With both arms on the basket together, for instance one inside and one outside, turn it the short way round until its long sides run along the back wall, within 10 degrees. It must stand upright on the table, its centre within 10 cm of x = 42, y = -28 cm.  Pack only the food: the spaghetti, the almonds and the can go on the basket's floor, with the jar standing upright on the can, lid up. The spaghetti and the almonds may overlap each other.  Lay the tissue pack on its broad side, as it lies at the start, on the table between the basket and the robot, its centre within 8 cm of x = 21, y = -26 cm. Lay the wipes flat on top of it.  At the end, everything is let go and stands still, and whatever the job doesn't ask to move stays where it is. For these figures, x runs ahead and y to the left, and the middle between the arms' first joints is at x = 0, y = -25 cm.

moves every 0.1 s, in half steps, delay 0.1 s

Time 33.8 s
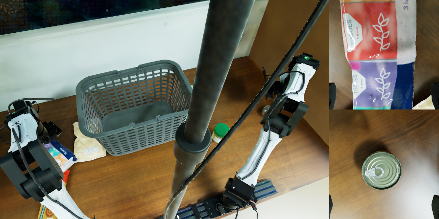C553 R630690406509598517598494481104 L369704356482597513556499583097

L505564495491498493500
L511562491490498493500
L516564486486498490500
L517562484486498490500
L517562484486498490500
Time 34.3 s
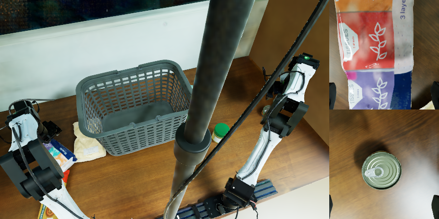C553 R630690406509598517598494481104 L368705357480597515556498583097

L517558484488498490500
L515558484488498490500
L515550485490498493500
L509528492493498496500
L503508497
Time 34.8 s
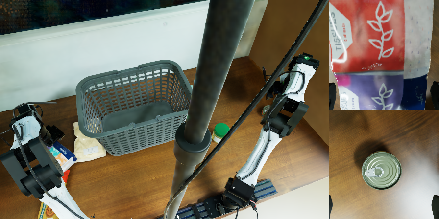C553 R630690406509598517598494481104 L370712355484598510555501583097

hold
hold
hold
L501498502500500500495
L501498502500500500495
L500498500500500500492
